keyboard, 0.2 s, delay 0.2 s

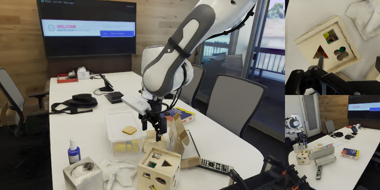R 41 398 623, 0 100 0, -56 0 83, 87. Camera 643, 1 34 94, 100 -2 0

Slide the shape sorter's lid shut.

-
